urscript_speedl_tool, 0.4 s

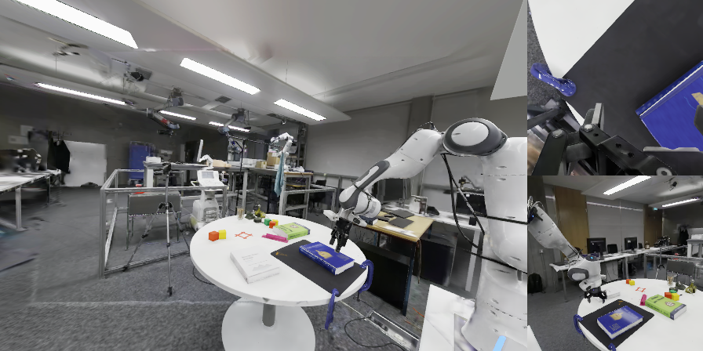R 391 406 849, -31 95 -3, 9 6 99, 88. Camera 547, 1 7 100, 100 -8 0

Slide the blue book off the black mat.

speedl(in_tool([0.084, 0.063, 0.104, -0.01, -0.65, -0.99]), a=5)
rq_move(1)
